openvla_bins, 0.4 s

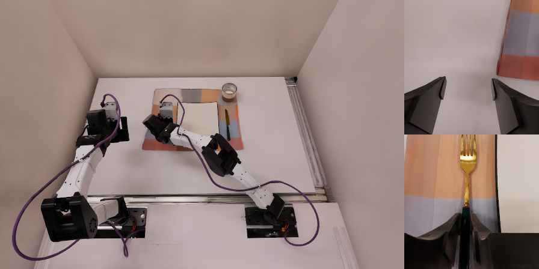R -173 -49 1119, -1 -46 89, 100 1 2, 12. L -359 -4 951, -4 -28 96, 100 -5 2, 60. Camera 966, -1 -51 -86

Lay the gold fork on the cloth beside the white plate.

129 130 131 127 129 127 87 128 128 128 128 128 128 187
